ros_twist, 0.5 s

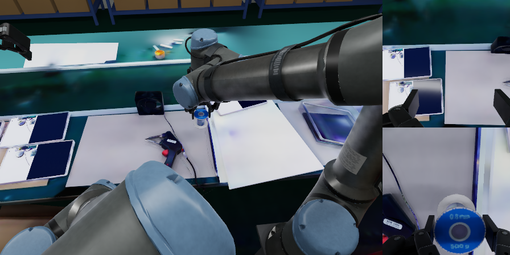R 466 -100 115, 0 0 -100, 1 -100 0, 58. L 378 368 445, 50 2 -86, 0 -100 -2, 87. Camera -120 -7 727, 65 -6 -75, -10 -100 0

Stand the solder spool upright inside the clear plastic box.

right_twist: {linear: {x: 0.096, y: -0.264, z: 0.000}, angular: {x: 0.00, y: 0.00, z: 0.00}}
right_gripper: {position: 0.035}
left_twist: {linear: {x: 0.000, y: 0.000, z: 0.000}, angular: {x: 0.00, y: 0.00, z: 0.00}}
left_gripper: {position: 0.088}
